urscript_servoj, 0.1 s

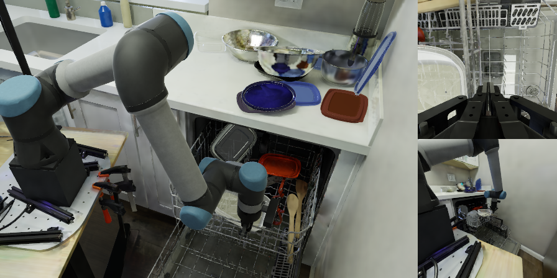R joints -197 -27 95 -157 -86 -1, 646 -37 -244, 2 6 -100, -27 -96 -6, 1. Camera 583 -659 654, -8 77 -64, 99 12 1
servoj([-3.4330, -0.4775, 1.6514, -2.7444, -1.5076, -0.0205])
rq_move(252)

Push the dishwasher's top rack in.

servoj([-3.3527, -0.4644, 1.6143, -2.7224, -1.5063, 0.0587])
rq_move(255)
